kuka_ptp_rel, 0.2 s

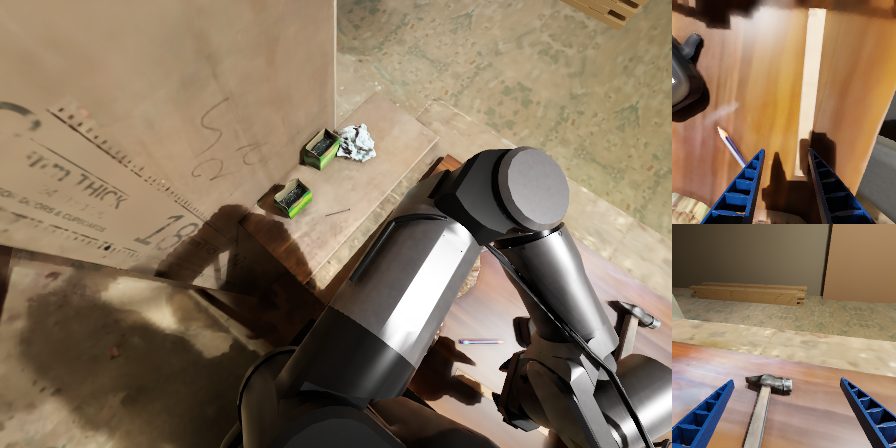R joints 6 -10 -31 -119 114 -53 42, 432 -322 168, 92 24 -30, 25 -97 0, 101. L joints -93 25 -85 -117 -103 -70 -127, 193 -67 99, -1 -15 -99, -98 -21 5, 43. Camera 86 258 726, 23 18 -96, 64 -77 0

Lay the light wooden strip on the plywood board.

L: PTP_REL {A1 0.07, A2 -0.66, A3 -0.81, A4 -1.11, A5 -0.85, A6 0.00, A7 -0.18}
L: GRIP(38.3)
